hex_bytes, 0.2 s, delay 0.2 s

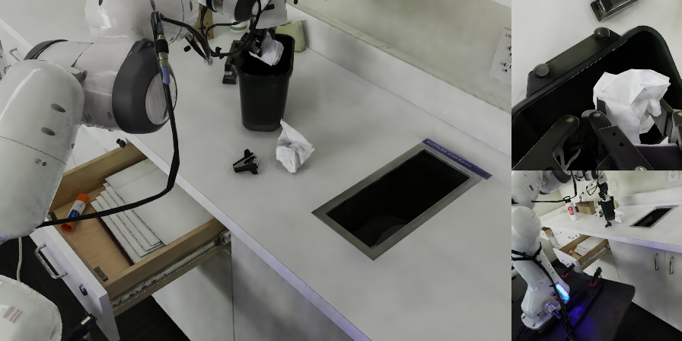R 19 667 1205, 2 90 44, 56 -38 74, 48. Camera 849, 0 66 75, 100 0 0

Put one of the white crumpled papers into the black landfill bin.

7B97A28F57FC7F6801E70
